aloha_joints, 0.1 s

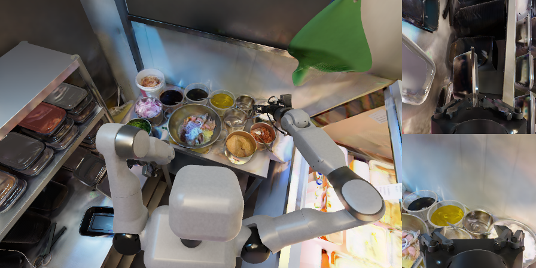R joints -85 -35 52 96 122 -26 0, 654 -308 314, 78 25 -58, 29 -96 -1, 88. L joints 93 89 -41 -125 -15 -21 81, 299 428 215, -9 93 -35, -4 35 94, 7. Camera -89 -17 1141, 54 1 -84, 6 -100 2
[1.628, 1.546, -0.715, -2.173, -0.255, -0.358, 1.417, 0.08, -1.486, -0.616, 0.900, 1.670, 2.124, -0.451, 0.002, 1.00]

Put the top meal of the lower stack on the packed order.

[1.592, 1.540, -0.778, -2.226, -0.283, -0.332, 1.414, 0.00, -1.486, -0.616, 0.900, 1.670, 2.124, -0.451, 0.002, 1.00]
